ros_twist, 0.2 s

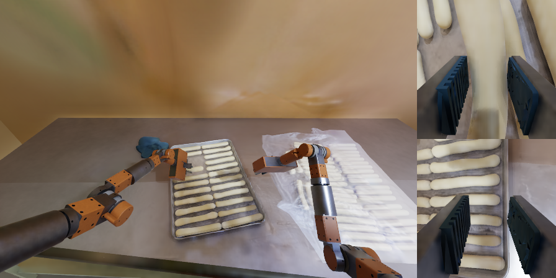R 603 -246 223, 41 28 -87, 19 -96 -22, 28. L 733 118 91, 41 -42 -81, -88 4 -46, 28. Base. Camera 57 0 866, 78 1 -63, 0 -100 0

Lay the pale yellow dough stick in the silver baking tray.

right_twist: {linear: {x: -0.008, y: 0.001, z: -0.016}, angular: {x: -0.01, y: 0.01, z: 0.02}}
right_gripper: {position: 0.027}
left_twist: {linear: {x: 0.038, y: 0.017, z: -0.027}, angular: {x: 0.00, y: 0.00, z: 0.01}}
left_gripper: {position: 0.027}
cmd_vel: {linear: {x: 0.000, y: 0.000}, angular: {z: 0.00}}
